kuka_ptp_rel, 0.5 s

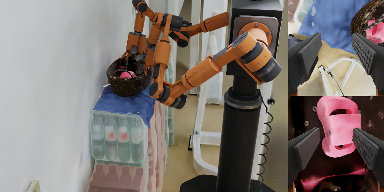R joints 153 -80 -112 -77 33 123 -66, 533 -240 326, 16 6 -99, 99 1 16, 50. L joints -134 -104 155 -105 -28 112 -114, 446 -26 402, 26 -28 -92, 44 -82 37, 47. Camera 154 1774 1264, 14 -87 -47, -99 -16 0

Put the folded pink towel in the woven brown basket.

R: PTP_REL {A1 2.48, A2 -0.40, A3 6.94, A4 -15.01, A5 -0.39, A6 14.37, A7 1.93}
R: GRIP(51.9)
L: GRIP(48.1)
